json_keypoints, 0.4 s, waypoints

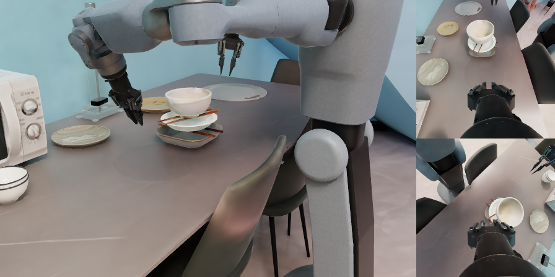R 436 -68 232, -2 28 -96, 68 71 19, 29. L 437 357 164, 5 -45 -89, -100 -8 -1, 18. Camera -386 1129 541, 56 -75 -36, -80 -60 0
{"right": {"points": [437.9, -100.8, 347.4, 419.2, -85.2, 227.3, 452.2, -50.4, 236.7]}, "left": {"points": [431.1, 410.6, 271.3, 417.8, 355.4, 163.9, 455.6, 358.2, 164.5]}}

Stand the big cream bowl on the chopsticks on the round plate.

{"right": {"points": [409.1, -192.8, 359.5, 388.4, -177.5, 239.9, 422.3, -143.7, 248.2]}, "left": {"points": [430.8, 410.3, 271.3, 417.0, 355.0, 163.9, 455.8, 357.9, 164.5]}}
